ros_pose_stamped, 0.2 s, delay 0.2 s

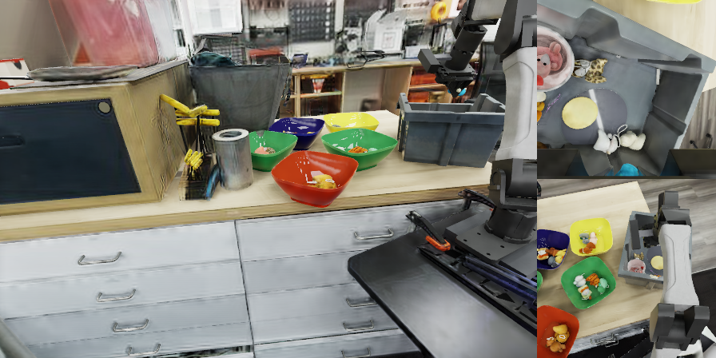R 375 -331 197, 38 -16 -91, 81 -42 41, 25. Camera -182 564 386, 82 -33 -48, -41 -91 -6
pose: {position: {x: 0.3746, y: -0.3307, z: 0.1967}, orientation: {x: 0.833, y: 0.511, z: 0.122, w: 0.171}}
gripper: {position: 0.0246}

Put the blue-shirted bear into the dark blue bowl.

pose: {position: {x: 0.4121, y: -0.2507, z: 0.2513}, orientation: {x: 0.862, y: 0.429, z: 0.225, w: 0.149}}
gripper: {position: 0.0233}
